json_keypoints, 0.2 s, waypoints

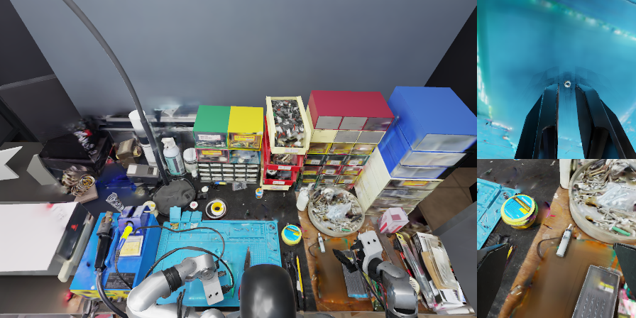R 228 -273 163, 73 34 -58, 38 -92 -7, 82. L 163 163 17, -1 0 -100, -34 94 1, 12. Camera -74 66 935, 65 0 -76, 1 -100 0
{"right": {"points": [139.4, -314.8, 233.1, 208.5, -226.4, 166.7, 246.7, -320.5, 159.3]}, "left": {"points": [163.7, 162.7, 137.4, 157.2, 178.5, 17.6, 168.2, 148.2, 17.3]}}

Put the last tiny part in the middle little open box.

{"right": {"points": [139.5, -314.7, 233.1, 208.4, -226.2, 166.8, 246.7, -320.2, 159.3]}, "left": {"points": [164.1, 162.3, 131.2, 156.9, 179.0, 11.5, 167.9, 148.1, 11.0]}}
